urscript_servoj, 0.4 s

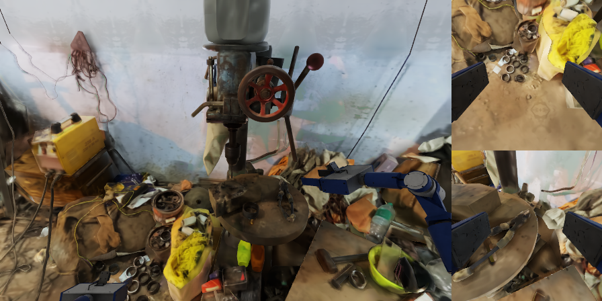R joints -54 64 90 -76 62 64 -41, 765 -321 121, 74 48 -48, 55 -84 0, 86. L joints -76 -89 104 -102 18 44 -21, 561 390 -187, 73 1 -69, 1 -100 -1, 86. Torso joints 323. Base. Camera 110 0 583, 88 0 -47, 0 -100 0
servoj([-0.9458, 1.1092, 1.5691, -1.3182, 1.0814, 1.1183, -0.7218]) # right
rq_move(0) # right
servoj([-1.3321, -1.5498, 1.8124, -1.7752, 0.3098, 0.7626, -0.3691]) # left
rq_move(0) # left
set_torso([0.323])
set_base([0.000, 0.000, 0.0000])

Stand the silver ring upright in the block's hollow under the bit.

set_base([0.019, 0.002, 0.0000])
